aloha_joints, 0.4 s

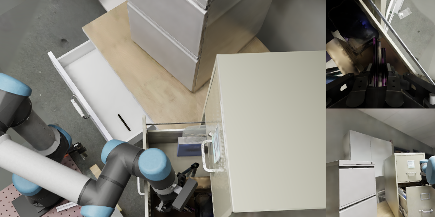R joints -242 -95 96 -106 -94 8, 351 -397 374, 7 -27 -96, -94 -34 2, 23. Camera 196 -540 1645, 22 30 -93, 80 -60 0
[-4.216, -1.661, 1.673, -1.856, -1.632, 0.134, 0.27]

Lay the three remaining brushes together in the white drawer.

[-4.212, -1.663, 1.665, -1.851, -1.634, 0.137, 0.00]
